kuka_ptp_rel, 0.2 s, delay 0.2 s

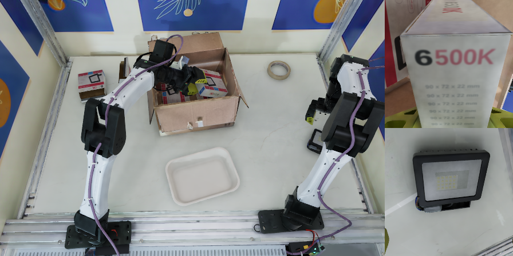R joints -25 114 95 -82 12 9, 287 -482 107, -26 -11 -96, -50 -83 23, 93. L joints -26 131 115 -33 48 -53, 455 -56 167, 7 -85 -52, 13 -51 85, 37. Camera -175 18 942, 51 -3 -86, -7 -100 -1

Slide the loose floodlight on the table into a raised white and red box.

R: PTP_REL {A1 -0.02, A2 0.04, A3 -0.10, A4 0.18, A5 0.01, A6 0.07}
R: GRIP(92.8)
L: PTP_REL {A1 -0.11, A2 -0.12, A3 -0.12, A4 0.09, A5 -0.07, A6 -0.12}
L: GRIP(25.8)
